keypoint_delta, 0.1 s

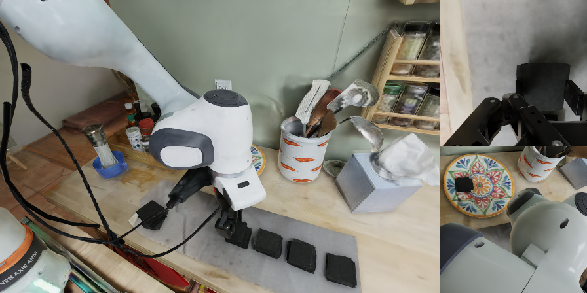R -1 479 320, 0 100 -1, 40 1 92, 50. Camera 524, -4 58 81, 100 7 0

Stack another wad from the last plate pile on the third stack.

R511517500507500517492499487
